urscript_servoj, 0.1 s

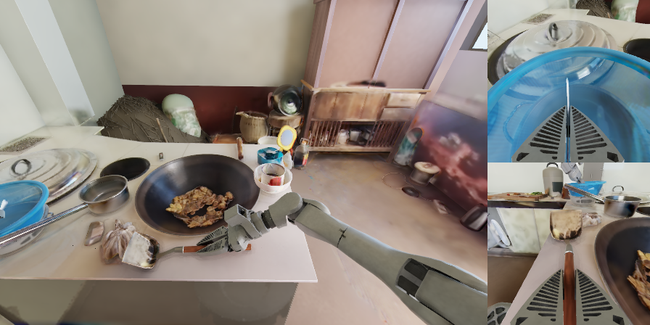R joints -20 -28 -52 -83 16 -11 57, 438 158 22, -8 86 -50, 100 9 0, 21. L joints 35 60 -20 -49 -20 45 -29, 507 854 88, 62 35 -71, 42 -90 -7, 3. Base. Camera 47 23 621, 84 0 -55, 0 -100 2
servoj([-0.3435, -0.4879, -0.9121, -1.4494, 0.2745, -0.1903, 0.9890]) # right
rq_move(211) # right
servoj([0.6065, 1.0440, -0.3532, -0.8514, -0.3527, 0.7831, -0.4996]) # left
rq_move(249) # left
set_base([0.000, 0.000, 0.0000])

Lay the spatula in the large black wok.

servoj([-0.3409, -0.4850, -0.9128, -1.4452, 0.2742, -0.1867, 0.9915]) # right
rq_move(255) # right
servoj([0.6020, 1.0388, -0.3498, -0.8418, -0.3510, 0.7734, -0.4991]) # left
rq_move(255) # left
set_base([0.000, 0.000, -0.0002])
